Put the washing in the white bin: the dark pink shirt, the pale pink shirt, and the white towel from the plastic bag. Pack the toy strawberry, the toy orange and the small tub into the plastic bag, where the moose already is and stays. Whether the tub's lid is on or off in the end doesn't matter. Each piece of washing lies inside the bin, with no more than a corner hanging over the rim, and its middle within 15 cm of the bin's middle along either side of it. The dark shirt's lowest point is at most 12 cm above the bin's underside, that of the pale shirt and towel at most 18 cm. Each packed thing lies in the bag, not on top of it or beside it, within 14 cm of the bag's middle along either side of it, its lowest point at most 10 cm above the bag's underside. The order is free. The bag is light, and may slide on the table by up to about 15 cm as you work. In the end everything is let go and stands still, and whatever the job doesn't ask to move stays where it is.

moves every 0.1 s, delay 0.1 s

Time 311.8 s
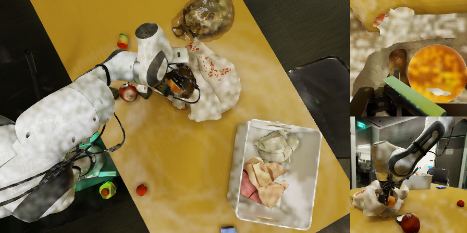C586 R508712302527594478427535559082e428590234

hold
hold
hold
R499499498
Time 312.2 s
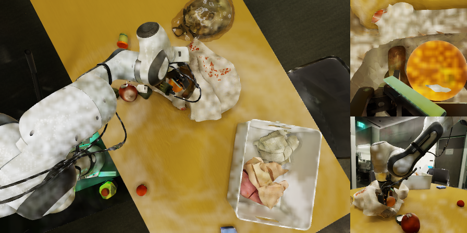C586 R508712303527594478427534559082e429590235

R499499498
R499499498
R499499498
R499499498
R499499498
R499499498
R499499499
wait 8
R496487502
R493476505
R487456510
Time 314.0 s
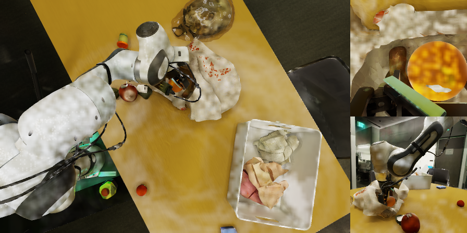C586 R508711302527594478427535559082e428590235

R480440514
R472429520502502503500
R467425524503503503500
R456436533505509504500
